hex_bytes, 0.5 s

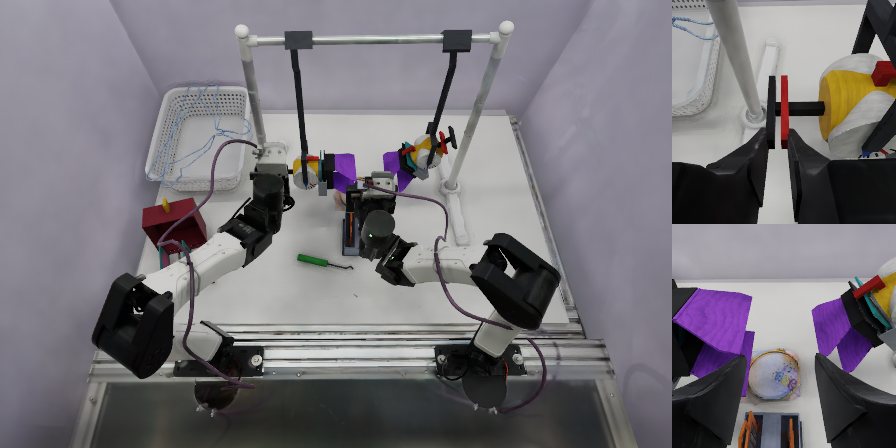R 79 752 538, 1 -4 100, 100 -2 -1, 57. L -138 757 558, -1 26 96, 100 1 1, 17. Camera 956, 0 87 50, 100 0 0

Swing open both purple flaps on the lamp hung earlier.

7F28037FC7F38017F4584800800800800800800FFF
